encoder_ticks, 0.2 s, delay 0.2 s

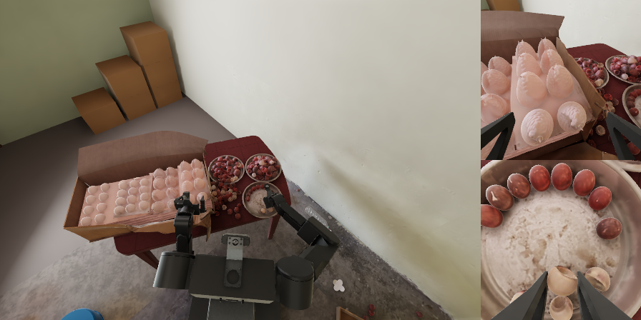R joints -42 36 61 -92 -52 -18 60, 497 -167 52, 42 20 -88, 47 -88 2, 31. L joints 7 -8 7 142 9 3 -80, 364 247 284, 93 2 -36, 3 -100 1, 99. Camera -110 -20 1204, 63 4 -78, 7 -100 1
1572,2461,2737,1004,1452,1839,2732,31,2123,1953,2126,3662,2156,2085,1140,99

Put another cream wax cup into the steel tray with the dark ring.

1585,2465,2744,1018,1453,1847,2720,26,2123,1953,2126,3662,2156,2085,1140,99
